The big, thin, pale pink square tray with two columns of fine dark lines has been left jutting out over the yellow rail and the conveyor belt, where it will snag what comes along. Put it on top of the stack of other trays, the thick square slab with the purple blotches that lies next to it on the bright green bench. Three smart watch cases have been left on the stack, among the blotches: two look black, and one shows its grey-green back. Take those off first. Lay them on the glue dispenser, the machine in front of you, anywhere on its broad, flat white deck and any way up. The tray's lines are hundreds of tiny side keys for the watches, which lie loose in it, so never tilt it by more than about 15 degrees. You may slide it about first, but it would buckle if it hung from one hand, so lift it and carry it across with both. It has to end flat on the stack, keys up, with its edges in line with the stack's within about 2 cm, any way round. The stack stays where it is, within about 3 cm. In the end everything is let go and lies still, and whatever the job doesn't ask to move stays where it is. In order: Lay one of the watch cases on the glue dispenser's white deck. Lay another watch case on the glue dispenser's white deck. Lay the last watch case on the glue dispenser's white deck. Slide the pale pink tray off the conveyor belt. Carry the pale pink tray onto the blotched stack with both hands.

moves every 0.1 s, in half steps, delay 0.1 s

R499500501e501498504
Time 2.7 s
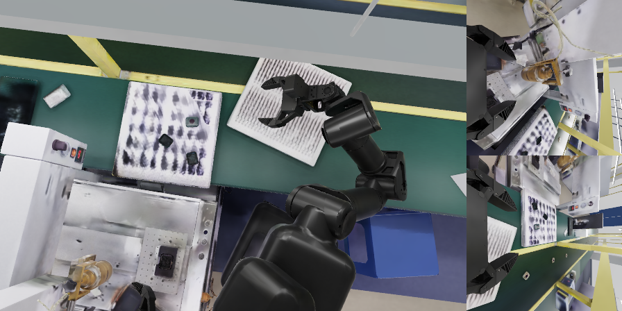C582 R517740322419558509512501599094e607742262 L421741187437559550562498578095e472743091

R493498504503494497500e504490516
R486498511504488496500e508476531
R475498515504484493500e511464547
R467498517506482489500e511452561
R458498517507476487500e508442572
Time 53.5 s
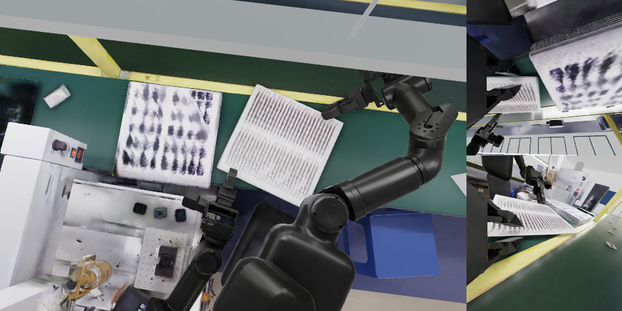C582 R581786326420552470527576559026e618698280 L499787277519563575528423557023e453752152

R499498501501500499474 L503500500501500499477
R499498499500500500483 L503502500500500500485
R496498498499498501489 L501502499500500500487
R496498498499498501489 L501500499500500500487
R496500501500500500489 L503500500500500500487
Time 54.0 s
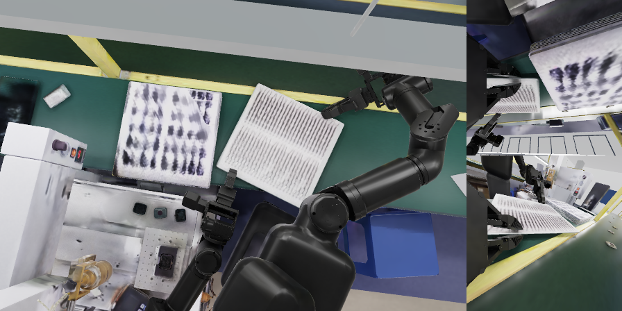C582 R581786327420553471528576559012e618698280 L499787277519563576528423557014e453752152

R497492500 L501494499
R497484500 L501486499
R499472501 L503472497
R497464503 L500464497
R497476503 L501476499
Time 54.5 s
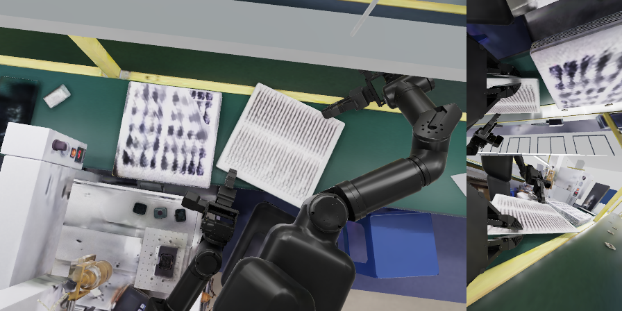C582 R581782326420553470529576559012e619696279 L499784276519563575528423557014e453752152

R498490504 L501492499
hold
hold
R500490503 L503490500
R500480503 L503480500
R499468501 L500468500
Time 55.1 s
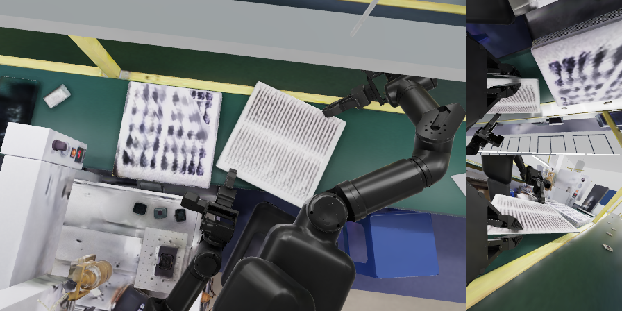C582 R581779327420553470528576559012e619693278 L499781276519563576528423557014e452751152

R500462503 L501462501
R500464503 L501462501
R500466503 L501466501
R491470503 L494470500
R483472505500498500490 L486472500500498500490
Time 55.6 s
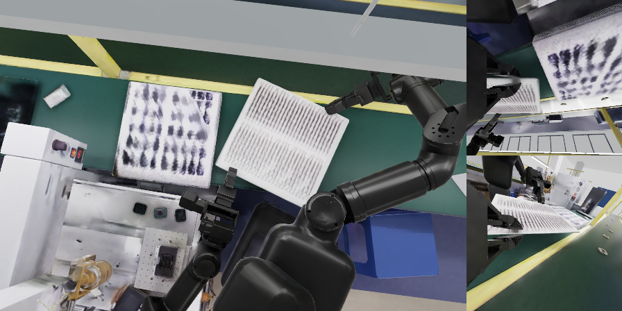C582 R581771327420553470528576559012e620688277 L499773276519563575528423557014e451749154

R474484508 L480484499
R471496508500496500490 L477494499501496501490
R469502508 L475498499
R470502506 L475498499501496501490
R469500505500498500490 L473498501
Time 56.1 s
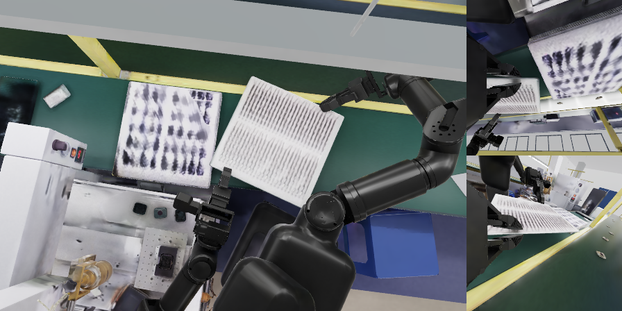C582 R575769328421553469527576559012e619686278 L494771276517563576527423558014e449748153

R469500508500496500490 L473498501500496503490
R469500508 L473498501
R473500506 L477500499501496501490
R472500505499496501490 L477500499501496501490
R470500506 L476500501500496500490
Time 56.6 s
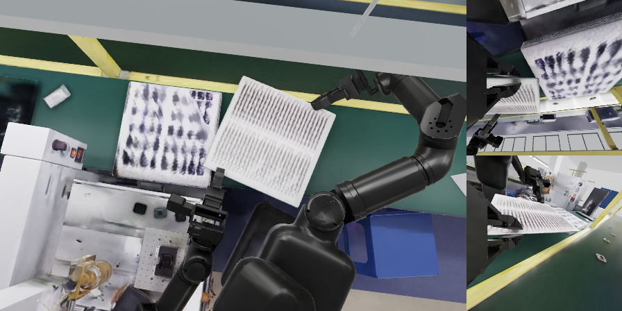C582 R568769330422553467526576559012e618687281 L489771276514563577526423558014e447747151

R467500506 L473498501500496500490
R467500506501498501490 L472498502501496501490
R467500506 L473498501500496503490
R467500506500496500490 L473498501500496503490
R467500506 L473498501501496501490
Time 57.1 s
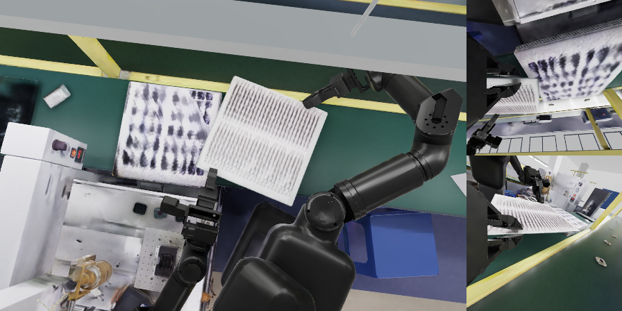C582 R561769331422553466525576560012e616688284 L483771276511563577524423559014e446746149

R472500505499496501490 L476500501501496501490
R473500506 L476498501500496500490
R470500506 L476498501500496500490
R467500506501496501490 L473498501501496501490
R467500506 L473498501501496501490
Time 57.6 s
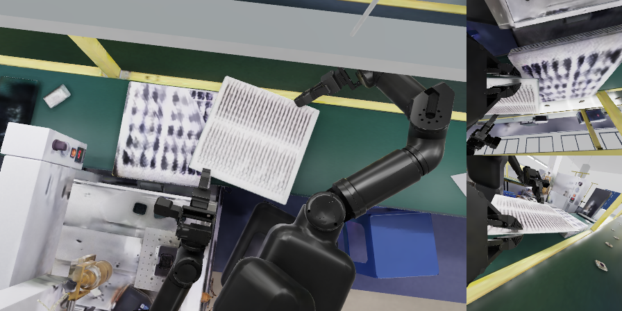C582 R554770333423552464524577560012e613689287 L477771275508563577523423560014e445745147

R467500506 L473498501500496503490
R467500506500496500490 L473498501500496503490
R467500506 L473498501501496501490
R470500506 L476498501
R473500506499498501490 L477498502501496501490
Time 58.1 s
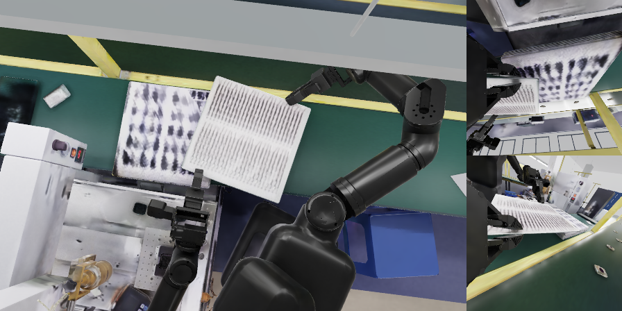C582 R547770334424553462522576561012e611689291 L472771275505563577522424561014e444744146

R470498506 L476498501
R467498506500496500490 L473498501501496501490
R467498506 L473498501501496501490
R467500506 L473498501501496501490
R469500508499498501490 L474498502501496501490
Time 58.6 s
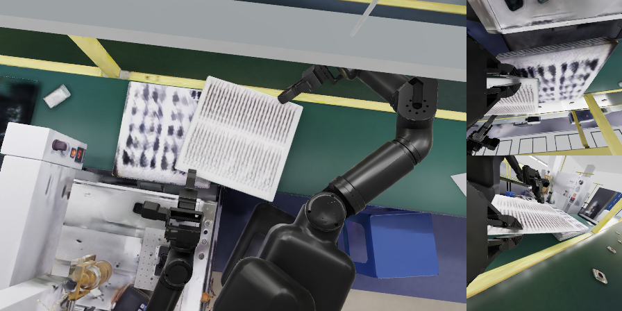C582 R540770335425552460521577561012e608691294 L465771275502563578520423561014e443743144

R469500508500496503490 L474498502501496501490
R472498505 L477496502
R472500505 L476498501500496503490
R469500505500498500490 L475498499
R467500506 L475498499501496501490
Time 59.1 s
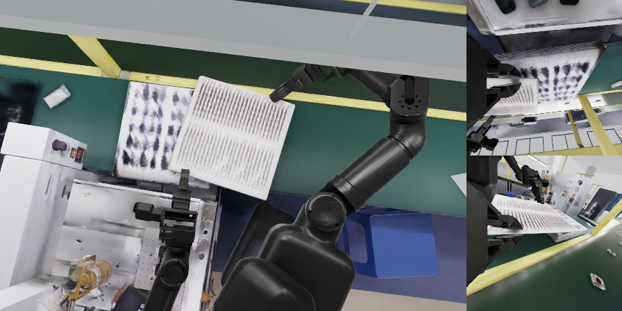C582 R533770337425552459519577561011e604692298 L460771275499563578519424562014e443743144

R467498506500496500490 L476498501501496501490
R469498508 L476498501
R467498506 L474496502501496501490
R467500506501496501490 L474496502
R471498508 L479498501501496501490
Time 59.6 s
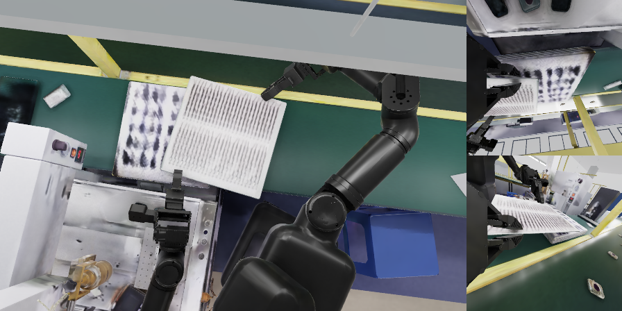C582 R526771338426552457518577561011e600693302 L454772275496562578518424562014e442742142

R470498506 L479498501
R470500506500498500490 L476498501501496501490
R467500506 L473498501
R467498506500496500490 L474496502501496501490
R467498506 L474496502501496501490
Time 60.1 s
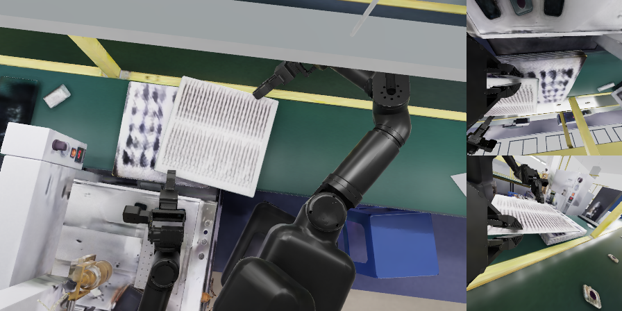C582 R520771340427552456517577562011e596694305 L449772274493562578517424562014e441741142

R467498506 L474496502501496501490
R467498506499498501490 L474496502501496501490
R470498506 L479496501
R472500505500496500490 L479498501501496501490
R470500506 L479498501
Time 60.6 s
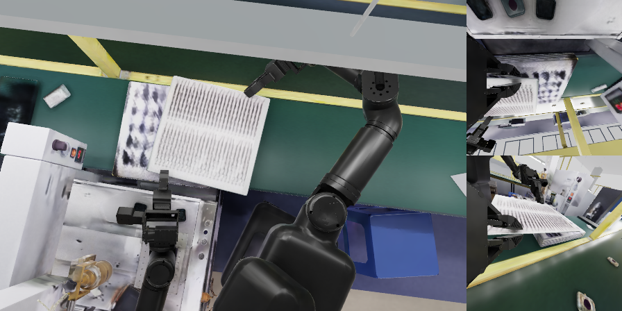C582 R512771341428552454516577562011e590695308 L442772274490562578515423563014e441740141

R469500505 L476498501500496503490
R467498506501498501490 L474496502
R467498506 L474496502501496501490
R467500506500496500490 L476498501
R467500506 L476498501501496501490
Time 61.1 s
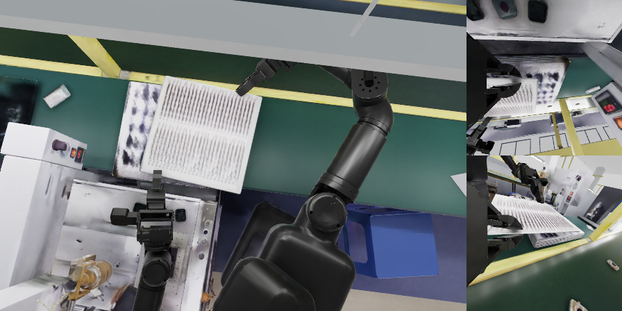C582 R505771343429552452514576563011e584696311 L437772274487562578514424563014e440739141

R472500505 L479496501
R472498505500498503490 L479496501501496501490
R470500506 L477496502
R469500505500496500490 L474498502501496501490
R469500505 L474498502
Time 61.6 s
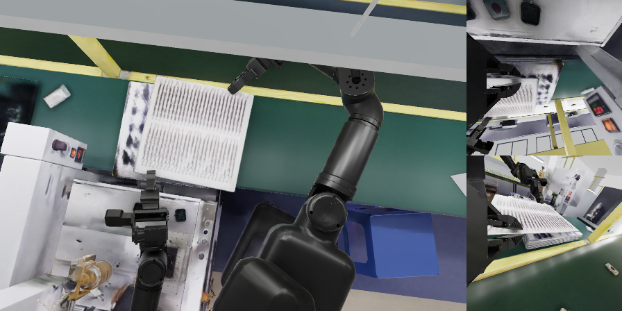C582 R498771344430552451513576563011e578696314 L432772274484561577512424563014e440739141

R469500505 L474496502500496503490
R469498505499498501490 L474494502500496503490
R467500506 L476496501501496501490
R472500505500496500490 L479498501
R473500503 L479498501501496501490
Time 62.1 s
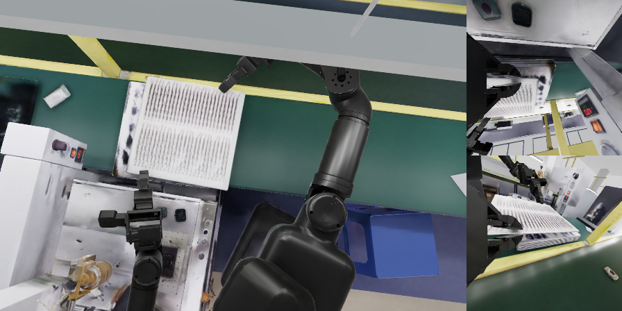C582 R490771345431552449511577563011e570698316 L425773274481561577511424564014e439738141

R472502505 L477496502
R469502505500498500490 L476496504501496501490
R470502506 L477496502
R472502505500498500490 L477496502501496501490
R472500505 L477496502
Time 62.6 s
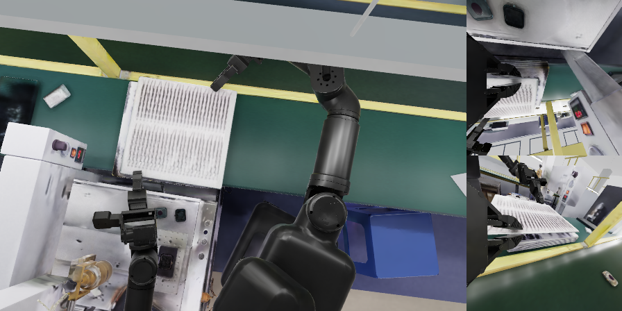C582 R483771347432552448510577564011e562699317 L420773274478561576509424564014e439737141

R470500506500496500490 L476496504501496501490
R473502506 L479494504
R473506506 L479498504500496503490
R474508505500498500490 L479500504
R472510505 L479504504501496501490
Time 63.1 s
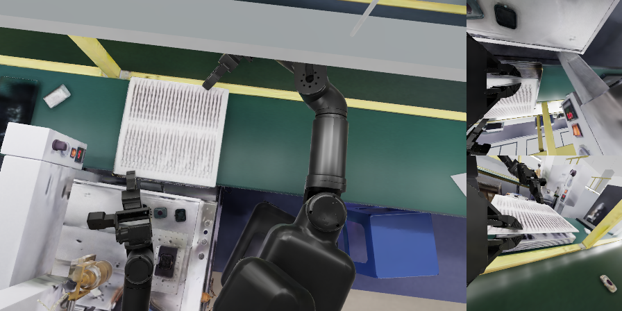C582 R476772348433552446508577564011e553700318 L414773274475561575508424564014e438737142

R481508504 L486502502
R486512502 L490506504
R487518504500498500490 L490512504501498501490
R491518503 L494514503
R497516500 L500512503
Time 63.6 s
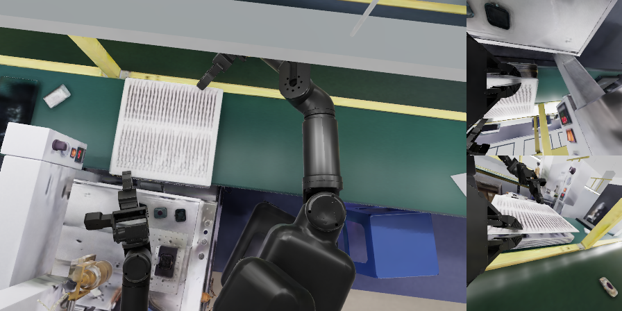C582 R471774349434551445507577564011e545703317 L411776274473560575507424564014e438737142

R500510500501500499514 L501504504500500500514
R500504500500500500512 L500500503500500500509
R500502500500500500510 L500498503500500500507
hold
hold
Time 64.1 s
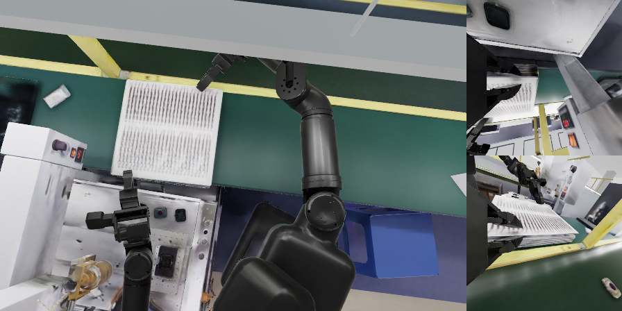C582 R471776348434551445507577564021e544704317 L411777274473560575507424564021e439738143

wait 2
R510500510 L502496490
R518498516 L505494482
R517498515 L503496483
R521488516501500499507 L505486479501500501507
R526478519500500500507 L507476472501500501507
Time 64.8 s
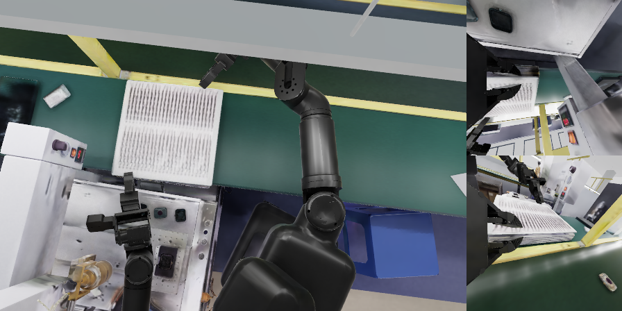C582 R474775351434552445507577564022e543704317 L412776272473560575508424564022e438737140

R525460523500500500510 L505460473500500500510
R522452520501500499507 L505450479500500500507
R515442516500502500509 L502442484501500501509
R515442513500502500507 L502442484501498501507
R507466507 L500464492501498501505
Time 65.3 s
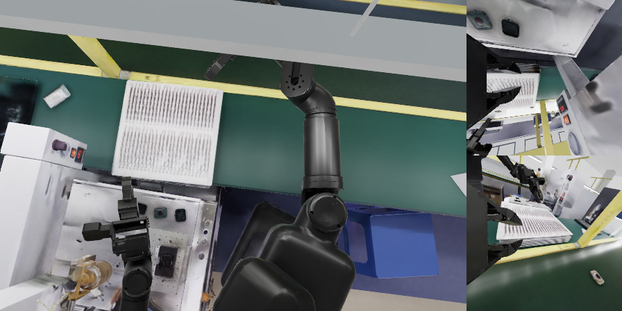C582 R479764355434552445508577564034e545700317 L414765266473561575508424564034e437735135

R501488501 L499486496
L496500496
L497502497
L497502497
hold
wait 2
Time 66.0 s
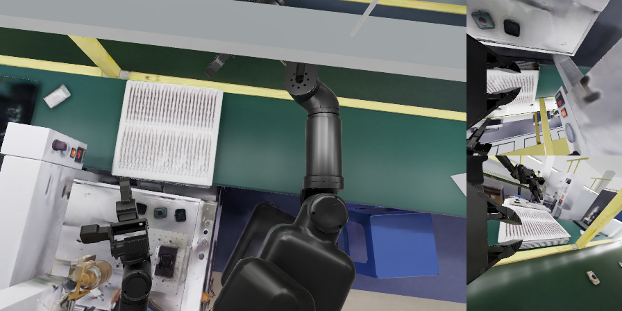C582 R480761356434552446508577564037e547698318 L414762266472560575508424564037e437734134

hold
hold
hold
hold
hold
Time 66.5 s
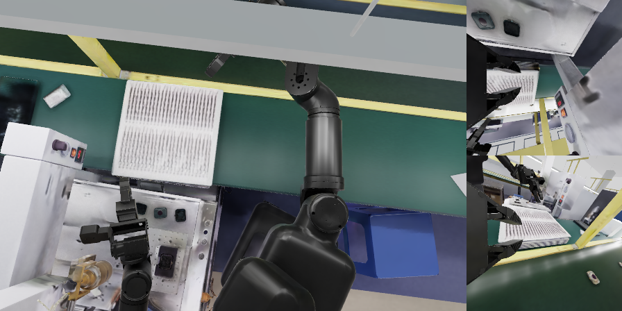C582 R480761356434552446508577564037e547698318 L414762265472560575508424564037e437734134

hold
hold
hold
hold
hold
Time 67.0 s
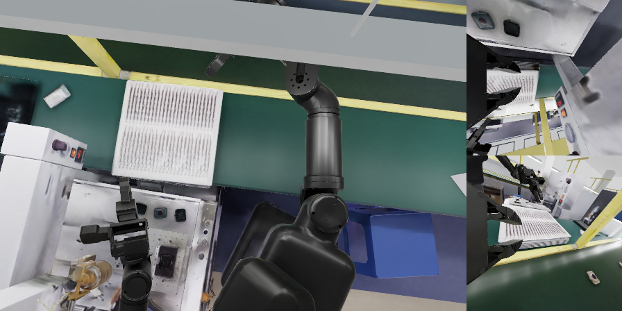C582 R480762356434552446508577564037e547698318 L414762265472560575508424564037e437734134

hold
hold
hold
hold
hold
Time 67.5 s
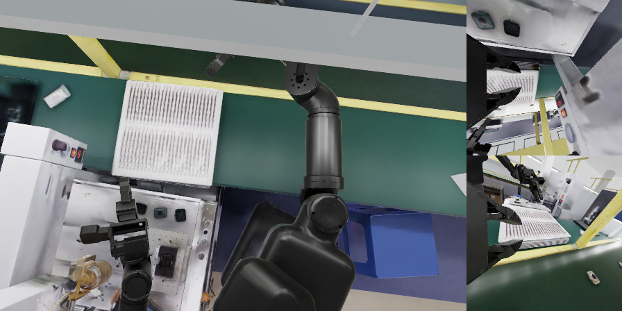C582 R480762356434552446508577564037e547698318 L414762265472560575508424564037e437734134

done
